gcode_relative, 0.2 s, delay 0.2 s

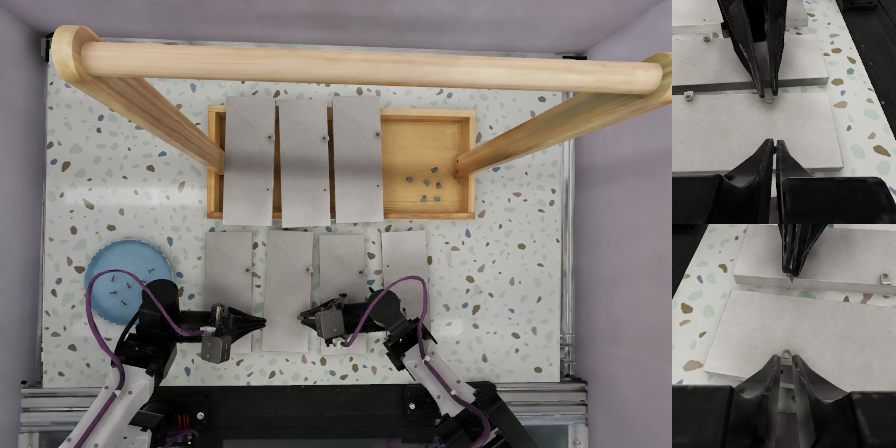R 194 -1 47, -10 97 -24, 99 10 -3, 9. L 192 89 71, -9 -98 -18, -100 9 3, 4. Camera 378 -20 900, 1 -6 -100, -2 -100 5

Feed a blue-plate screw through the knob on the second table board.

T1 G91 G1 X-0.2 Y-2.4 Z-1.0 A0.0 B0.0 C0.0 S4.8
T2 G91 G1 X-0.6 Y-10.5 Z-1.7 A0.3 B0.5 C0.2 S0.0
